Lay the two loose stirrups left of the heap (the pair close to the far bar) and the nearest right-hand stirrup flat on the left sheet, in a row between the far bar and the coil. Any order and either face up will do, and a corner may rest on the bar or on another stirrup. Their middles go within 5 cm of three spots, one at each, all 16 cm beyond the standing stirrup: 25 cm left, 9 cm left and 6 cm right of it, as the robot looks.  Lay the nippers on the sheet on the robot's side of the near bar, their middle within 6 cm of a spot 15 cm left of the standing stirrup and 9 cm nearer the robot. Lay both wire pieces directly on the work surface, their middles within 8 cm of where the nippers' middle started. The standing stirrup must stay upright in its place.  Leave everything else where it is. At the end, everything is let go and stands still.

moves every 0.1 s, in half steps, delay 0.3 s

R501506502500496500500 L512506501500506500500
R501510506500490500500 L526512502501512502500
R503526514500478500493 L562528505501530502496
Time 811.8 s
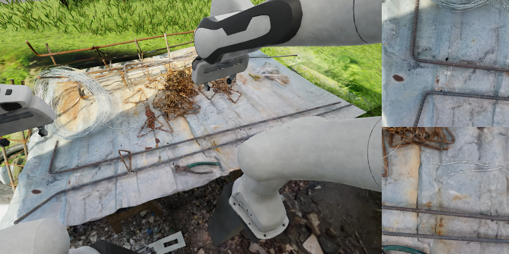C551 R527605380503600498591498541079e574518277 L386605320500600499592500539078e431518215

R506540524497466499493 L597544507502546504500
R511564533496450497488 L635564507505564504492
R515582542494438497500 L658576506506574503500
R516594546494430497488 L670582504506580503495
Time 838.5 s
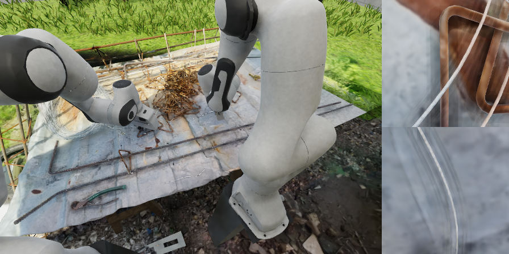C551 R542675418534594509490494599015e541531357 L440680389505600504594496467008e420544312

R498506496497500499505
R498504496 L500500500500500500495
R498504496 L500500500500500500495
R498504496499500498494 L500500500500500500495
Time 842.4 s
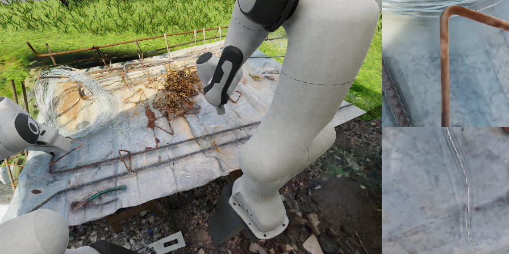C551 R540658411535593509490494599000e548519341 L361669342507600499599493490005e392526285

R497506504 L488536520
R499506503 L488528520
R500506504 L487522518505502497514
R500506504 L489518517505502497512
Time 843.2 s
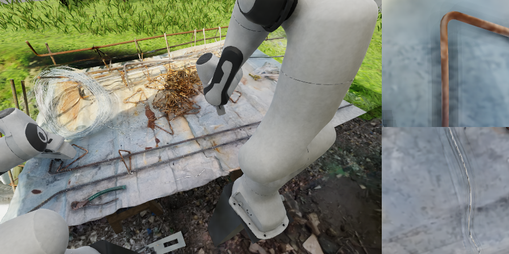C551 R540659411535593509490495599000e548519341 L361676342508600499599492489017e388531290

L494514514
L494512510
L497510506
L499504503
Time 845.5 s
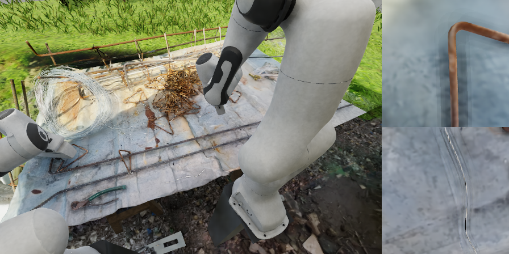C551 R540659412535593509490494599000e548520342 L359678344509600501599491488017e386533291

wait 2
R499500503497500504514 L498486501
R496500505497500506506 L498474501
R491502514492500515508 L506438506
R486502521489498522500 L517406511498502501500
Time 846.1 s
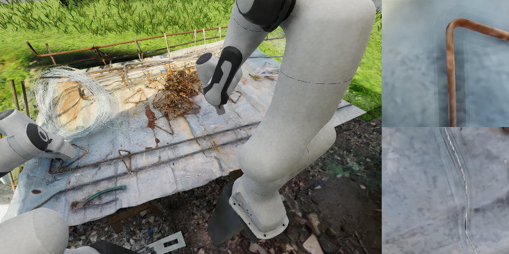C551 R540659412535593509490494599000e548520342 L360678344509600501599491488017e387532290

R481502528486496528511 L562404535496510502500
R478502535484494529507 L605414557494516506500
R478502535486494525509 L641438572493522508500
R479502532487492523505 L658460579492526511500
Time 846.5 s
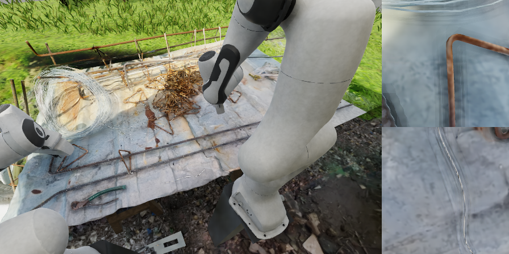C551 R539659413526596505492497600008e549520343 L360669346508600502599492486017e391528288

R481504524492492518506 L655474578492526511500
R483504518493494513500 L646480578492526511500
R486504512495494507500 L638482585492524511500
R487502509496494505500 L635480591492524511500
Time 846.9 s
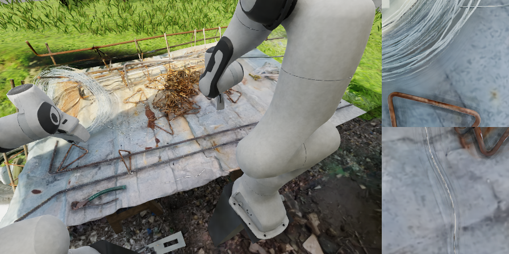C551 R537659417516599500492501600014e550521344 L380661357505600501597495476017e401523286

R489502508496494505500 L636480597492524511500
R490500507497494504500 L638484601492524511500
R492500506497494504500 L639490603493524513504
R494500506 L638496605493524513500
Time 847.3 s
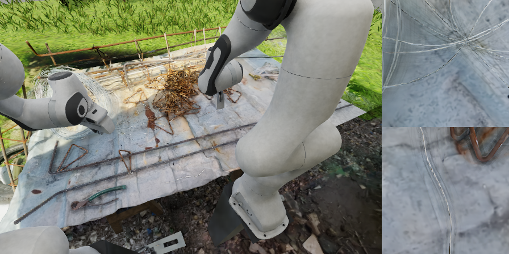C551 R536659418512599499492502600015e551521346 L406656369501600499592499462017e411523289

R495500503 L639500607491524514505
L638502610491524514500
L625514606493522513500
L613528601493520513500
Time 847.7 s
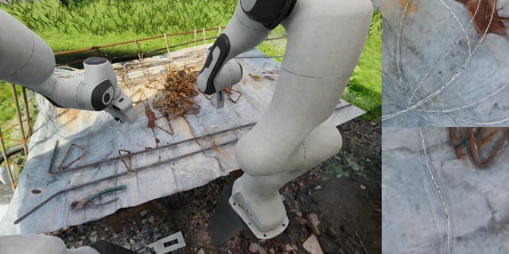C551 R535659419511599499489502599015e551522346 L429652382497600498586502450019e418526293

L584550585494512510500
L563566571496506509500
L536566555496500509500
L518558542497498506500
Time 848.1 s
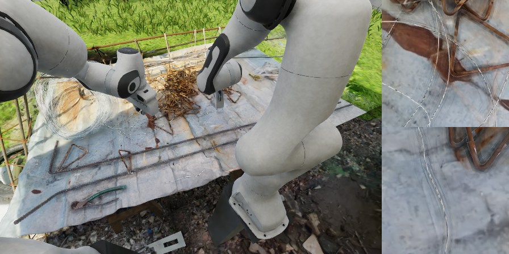C551 R535660419510599499489502599015e551522347 L448651393493600497580504440020e425532300

L505540534497498506500
L496524527498498508500
L496514522499500507500
L494510519499500507500
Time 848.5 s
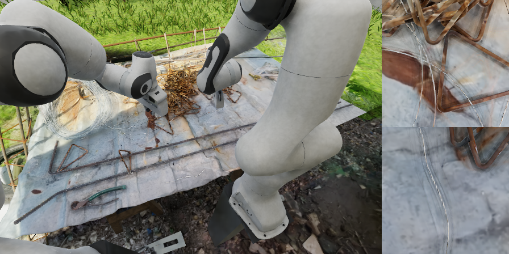C551 R535660419511599498489503599015e551522347 L453658397493600496579503439020e427538306

L495510516499500507500
L495512516498500508500
L496512514498498505500
L499510512
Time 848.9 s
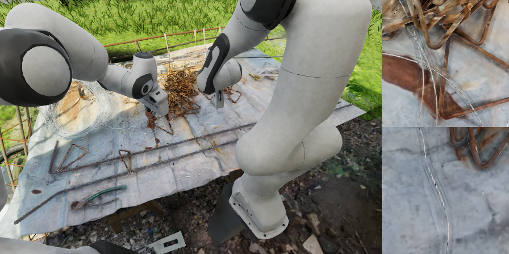C551 R535660419511599498489503599015e551522347 L453659398493600497579504439020e428540308

L499508507
L501504502
hold
L501496497
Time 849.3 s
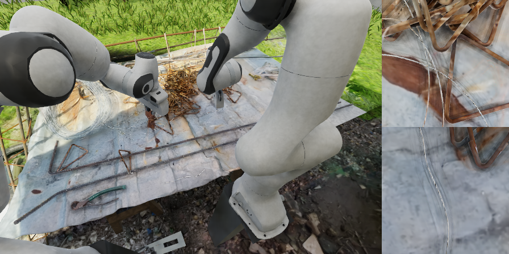C551 R535660419511599498489503599015e551522347 L453660400490599496579505440020e428542309

L499496498
L499496498
L498496496
L498496496
L498496496
L498496496
L498496496
L498496496
L498496496
L500496496
L500498496
L500498496
L500500496
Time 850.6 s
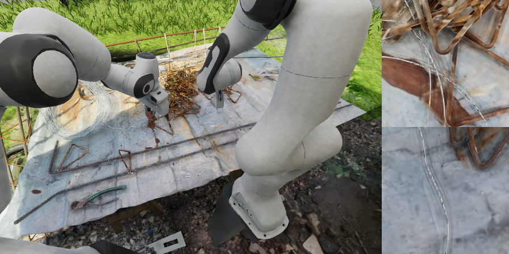C551 R535659419511599498489503599015e551522346 L453660400490599496580505440020e428542309

L500500496
L500502496
hold
hold
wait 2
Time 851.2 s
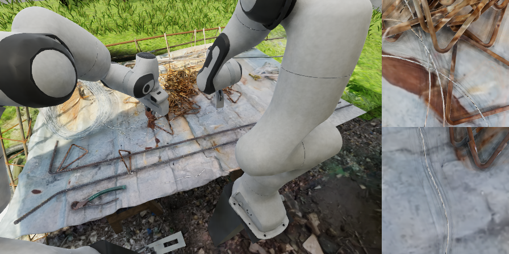C551 R535659419511599498489503599015e551522346 L453660400490599496580505440020e428542309

hold
R502510499 L502510504499504498500
R503520501500504500500 L506520506496508497500
R504548503501506502500 L509546509493516495500
R506574506499508503500 L512570514487524493500
R506590508502506504500 L512584514489520492500
R508596511502506504500 L513590520492514493500
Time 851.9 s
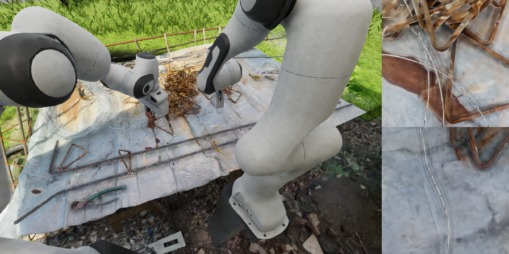C551 R535660418511599498490503599015e550522348 L453661399490599495578505438020e428543310

R506582515 L511574521496508493500
R505566518 L510556524499504494500
R502546521 L510538527501504493500
R501534522 L510528527502504495500
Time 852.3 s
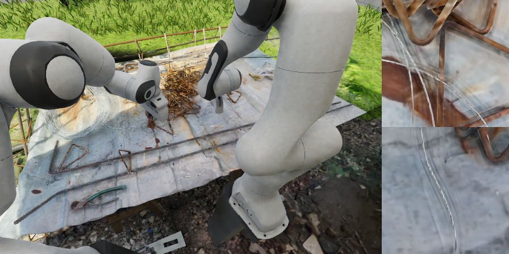C551 R536670416510599496493504600015e549526353 L453671398490599490574501432020e428547313

R501528522 L509524525502502495500
R501528520 L508524523502502495500
R501528520 L507526521502502495500
R502530517 L507526521502502495500
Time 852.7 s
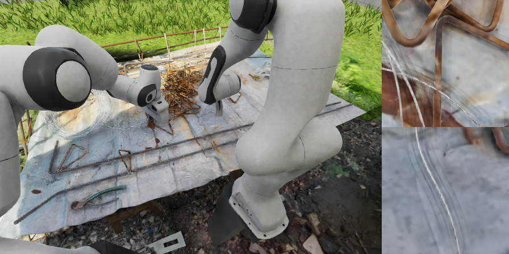C551 R536673417509599496494505600015e548529357 L453674398490599490573500432020e429550315

R502530517 L507528521503502494500
R502530517 L507528521503502494500
R502526517 L505524522503502494500
R500524518 L505522522503502496500
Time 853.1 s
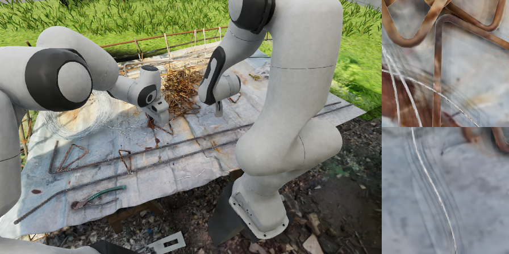C551 R536674417509599496494504600015e548529357 L453675398490599490573500432020e429551315

R500522518 L505520522
R500520518 L505518522
R500520516 L505518522
R500518513 L504518520
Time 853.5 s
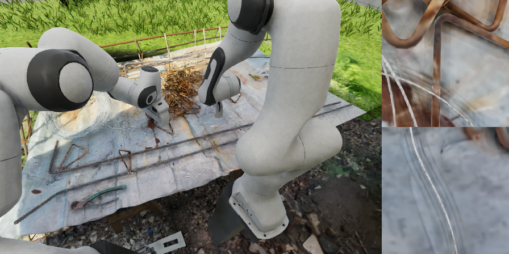C551 R536675417509599496494505600015e548530358 L453676398491599490573500432020e429551315

R500514509 L503514514
R501508506 L502508508
R500500500 L500500500
L500500500
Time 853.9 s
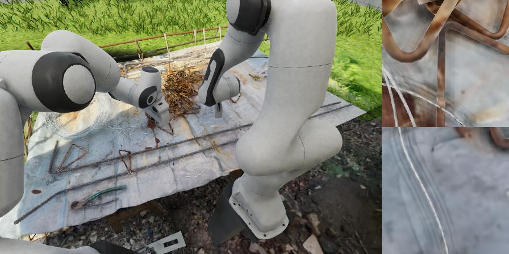C551 R536677419509600497494503600015e548531360 L454678400491599491573500432020e429553316

R500498500
R501496497
R501494497
R500494496
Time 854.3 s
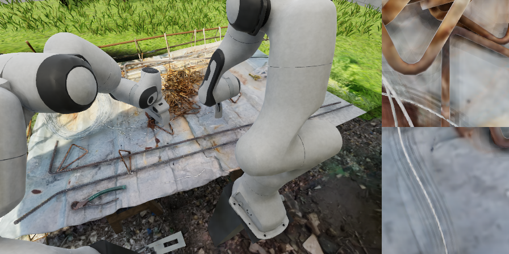C551 R536677419509600497494503600015e548531360 L454678401492599491573500431020e429554317

R500492496
R501490493
R501488493
R501488493
R501488493
R501490493 L501498497
R501494493 L502496495
R501494493500500500494 L502496495
R501494493500500500494 L502496495
R501494493500500500495 L500496496
R501494493500500500506 L500496496
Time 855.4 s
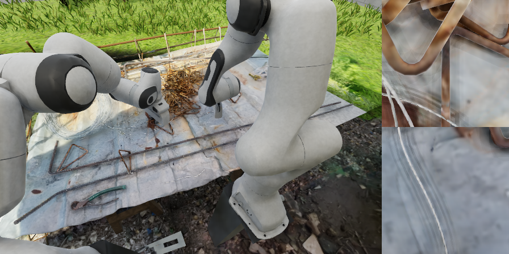C551 R536677419509600497494503600015e548531360 L454678401492599491573500431020e428554317

R501494493 L500496496
R501494493 L495496496
R501494493 L495496496
R501494493 L496496497
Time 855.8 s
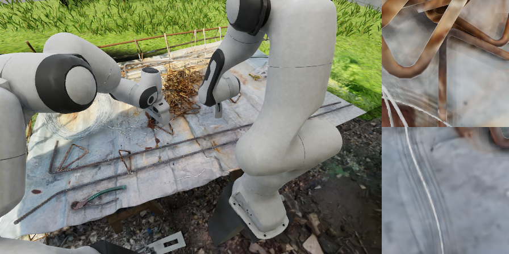C551 R536677419509600497494503600008e548531360 L455678401492599491573499431020e428554317

R501494493 L496496497
R501494493 L496496497
R501494493 L496496497
R502494495 L496496497
R501494497 L496496497
R500494500 L497496499
R499496503500500500492
R499498503500500500492
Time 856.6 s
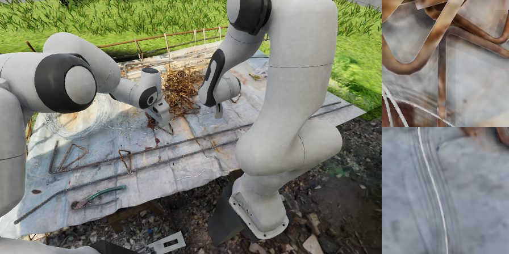C551 R537677417509600497494503600008e548531359 L454678401492599491573499431020e428554317

hold
hold
hold
hold
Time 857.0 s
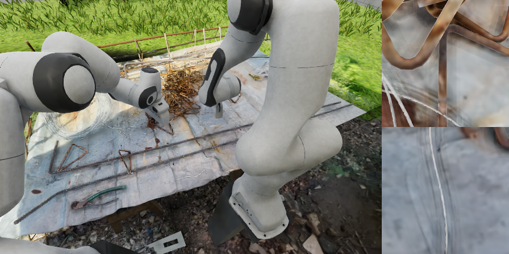C551 R537676417509600498494503600000e548530359 L454678400492599491573499431020e428554317

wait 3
R500492500 L503502501500500500494
R501482497 L503502501500500500494
R500454487 L503502501500500500490
R500428475
R495414462
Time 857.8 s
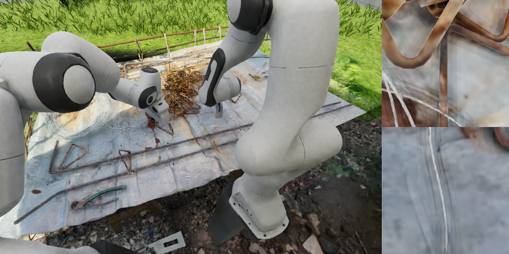C551 R536676418509600498494503600000e548529357 L454678400492599491573499431007e428554317

R491406453
R489422454 L500502500500500500494
R489440458 L500502500500500500494
R492464468 L500502500500500500495
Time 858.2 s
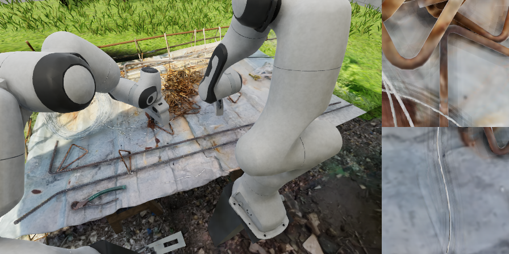C551 R536667416509600498494503600000e550525351 L454678400492599491573499431006e428554317

R495482478 L500502500500500500495
R496494484 L500502500500500500495
R496498488
R494498494
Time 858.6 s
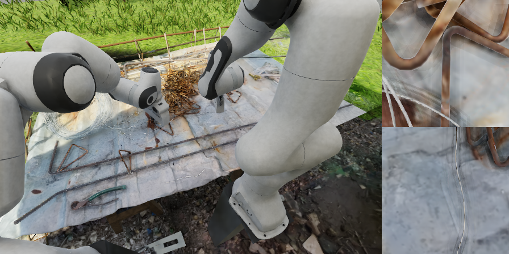C551 R535660412509600499493502600000e551520344 L454678400492599491573499431005e428554317

R496496497
R497496499
hold
hold
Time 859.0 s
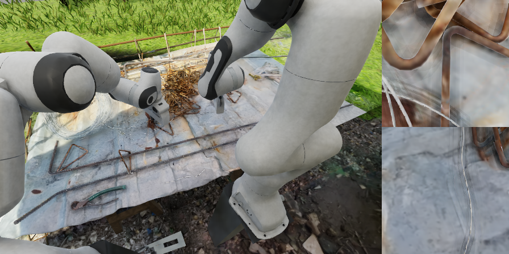C551 R535660410509600497494503600000e551520343 L454678400492599491573499431005e428554317

hold
hold
hold
R504500503503498496514 L497496490
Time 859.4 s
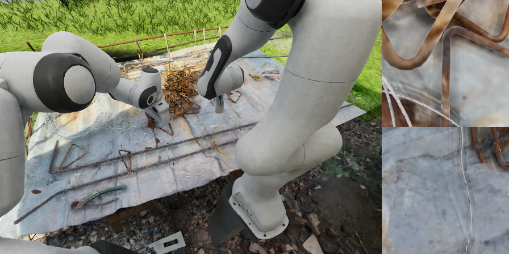C551 R535659410509600497495503600000e551519342 L454678400492599491573500431005e428554317

R505500504504500495506 L494492480
R509498509511502487509 L491474471
R514498513516504480500 L488454461
R516496517521506475514 L485412463
R514496518525508475510 L481372469
R509498518524508478512 L461370457504478498495
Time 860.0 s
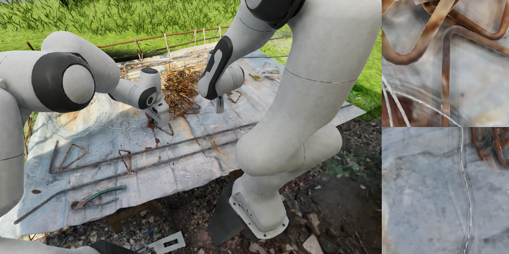C551 R535659411512599499495502600006e551519342 L454678399492599491572500431005e428552316

R507498517522508482507 L440386439503456496495
R504500516516506487507 L413424413502436492495
R504500516513504491500 L398456398504426491495
R504500516510502493500 L391476393508420489495
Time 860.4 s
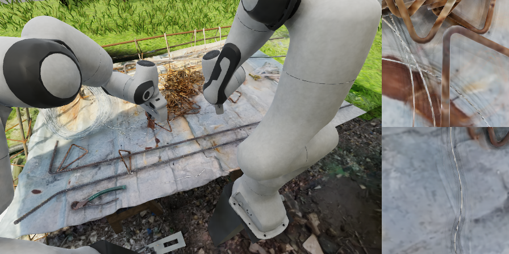C551 R538659412524597507497493600019e550519341 L452666397492599494575502434005e427544310

R503500514506502494500 L391482390510418488495
R501502515505502497500 L396480390510416488495
R500502513505502497500 L400476393510416488495
R500502513505502497500 L400474394510416490495
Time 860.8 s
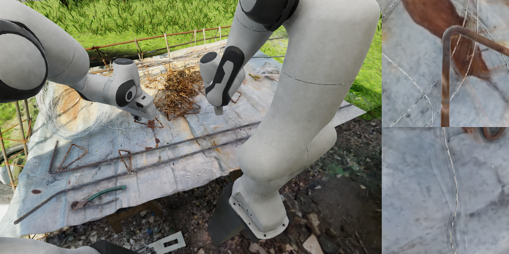C551 R538658412528595511498489599022e549519341 L437660386497600495594501465005e422533301

R499502512 L401474396510416490495
R498504510 L401476399511416492495
R498506505 L402478401513418491495
R500508504 L406482405513418491495
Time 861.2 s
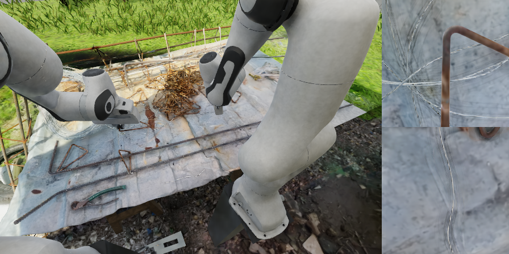C551 R539658413529595513499487599022e549519341 L418660372503600501599497512005e417526293

R501508502 L410488408511420492495
R501506502 L425514424508440494495
R500504500 L439540442506460494495
L461560464504478495495
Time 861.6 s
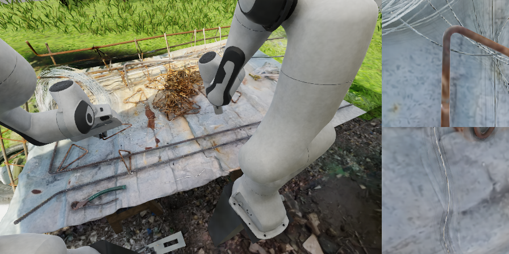C551 R539658414529595513499486599022e548519341 L403660359505600509585492551005e413522287

L476574481503492496495
L490576494
L499572503
L504556512
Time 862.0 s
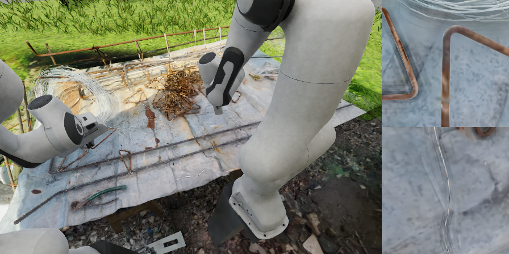C551 R539659414529595513499487599022e548520342 L394666351504599512574489566005e409523287

L505542518
L503530519
L501520520
L500512518502502495514
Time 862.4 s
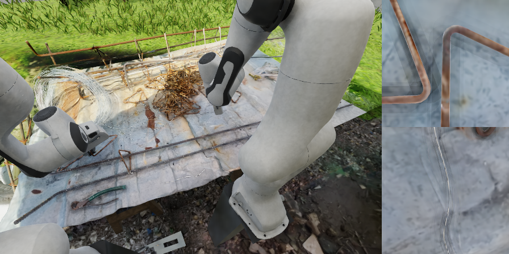C551 R539659414529595513499487599022e548520342 L393675349503599511574490566005e406528294

L501508515503502496512
L501504515503502496511
L502504512
L504504512
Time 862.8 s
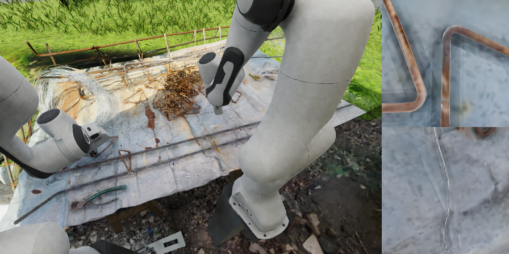C551 R539659414529595513499487599022e548520342 L393677350504599511574490566018e404530296

L503504510
L501504506
L499504503
hold
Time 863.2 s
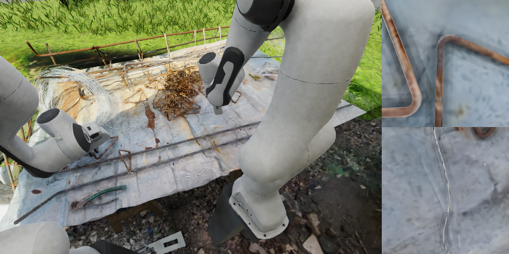C551 R539659414529595513499486599022e548520342 L394677351504599512574488566016e404530296

hold
hold
hold
hold
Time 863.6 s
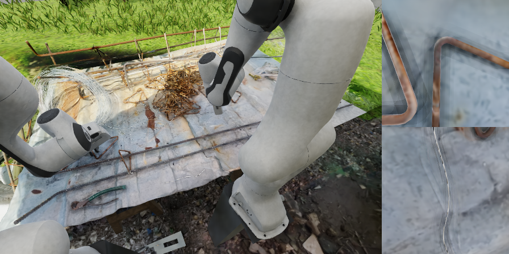C551 R539659414529595513499486599022e548520342 L393677351505599512575488565016e403531297

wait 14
R501508502 L501486497
R504514503 L500476496
R508532507500502500500 L500444491
R515552510502504499500 L496414484
R519570515 L498376467496504502500
R523582517502506499500 L504348452496506502500
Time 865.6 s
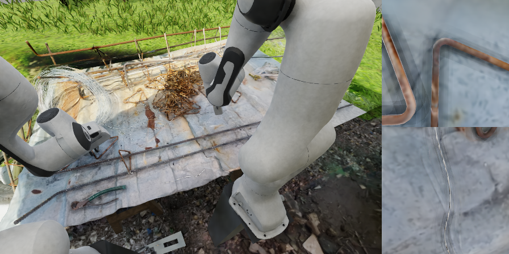C551 R538659413529595513499486599022e548520343 L394676352506599512575487565016e404528294

R520580521 L513334432494512506500
R519572526 L520330414492518506500
R512558527 L523334399492520506500
R508544528 L523340395493520508500
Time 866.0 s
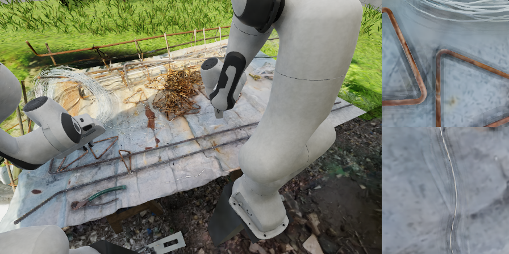C551 R541666412528595513502485599022e546523347 L393659350506599510577489563016e410520279

R505534527 L523346395493520508500
R504528525 L520350397494522510500
R505526522 L513366405494520510500
R505526522 L507380412495518512500
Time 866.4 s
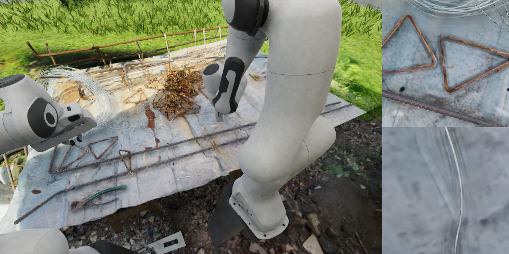C551 R543671413528595513503486599022e544526352 L396636339506600504584493553016e417512250

R504528520 L503406426497516511500
R504528520 L498426437497514511500
R504528520 L495452453498510510500
R506526520 L490470464498508510500
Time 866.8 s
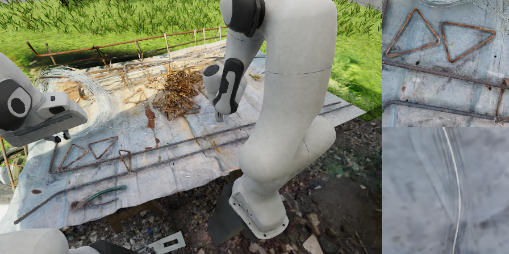C551 R543672414528595513503486599022e543527353 L399618329505600501588495547016e422513226

R504524520 L489488474498506510500
R503520519 L486498482498504508500
R503518519 L486504487498502508500
R502518517 L485506490498502508500
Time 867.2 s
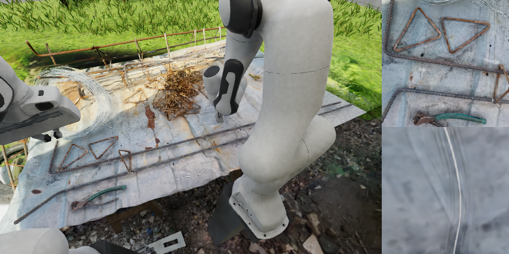C551 R543674414528595513503486599022e543528354 L401609323504600501591497542016e425518213

R502518517 L484506491498502508500
R501516515 L484506491498502508500
R499514512 L487504493499502507500
R499512507 L493502495
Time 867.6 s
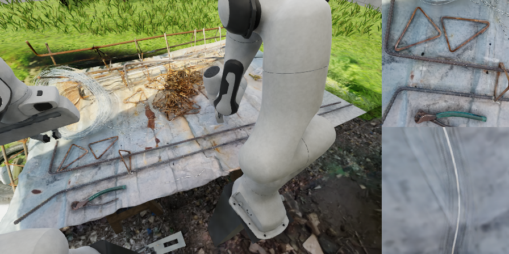C551 R544674415528595513503485599022e543529355 L401609323503600500591497542016e425518212

R499512507 L496500497
R499512507
R499512507
R499512507
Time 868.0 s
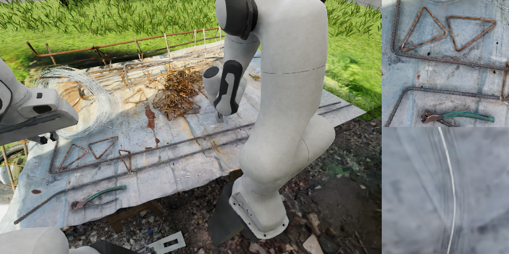C551 R544675415529595514502485599023e542530356 L399609322500600499591500541016e426518212

R499512507
R499512507
R499512507
R498508508
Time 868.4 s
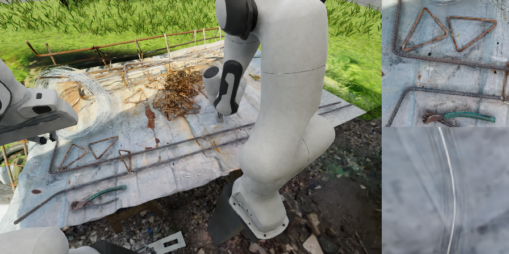C551 R544675415529595514502485599023e542530356 L399609321500600500591501541016e426519211

R497504506
R497504506499500498493
R497504506499500498493
R497504506499500498489
R497504504
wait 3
